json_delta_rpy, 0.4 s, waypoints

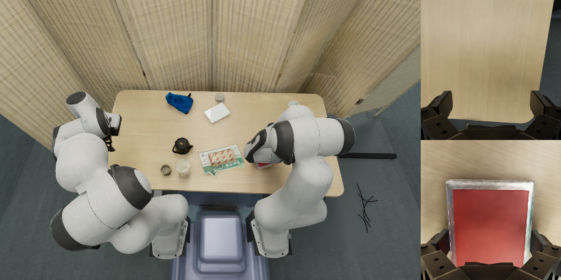R 355 -252 15, 0 0 -100, -28 96 0, 83. L 348 495 258, 0 0 -100, -100 -1 0, 85. Camera -141 31 1173, 47 1 -88, -1 -100 -1

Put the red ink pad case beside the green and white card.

{"right": {"position": {"x": 3.8, "y": -2.5, "z": -2.3}, "rotation": {"roll": 0.2, "pitch": -0.2, "yaw": 1.3}, "grip": 1.00}, "left": {"position": {"x": 0.0, "y": -0.1, "z": 0.1}, "rotation": {"roll": -0.3, "pitch": -0.6, "yaw": 0.2}}}
